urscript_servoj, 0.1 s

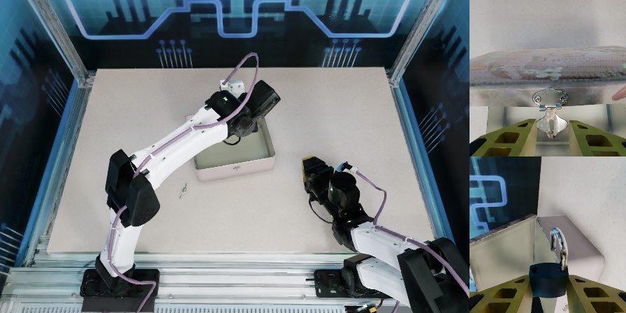R joints 20 64 8 38 -1 88, 299 -191 125, 89 34 -31, -27 -14 -95, 23. L joints -48 118 117 -66 -32 -51, 381 12 219, 61 13 -78, 17 -98 -2, 23. Camera -165 -5 967, 50 1 -86, 1 -100 -1
servoj([0.3532, 1.1175, 0.1346, 0.6717, -0.0139, 1.5328]) # right
rq_move(191) # right
servoj([-0.8337, 2.0603, 2.0365, -1.1497, -0.5597, -0.8964]) # left
rq_move(191) # left

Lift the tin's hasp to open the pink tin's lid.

rq_move(255) # right
servoj([-0.8286, 2.0482, 2.0609, -1.1580, -0.5589, -0.8563]) # left
rq_move(195) # left
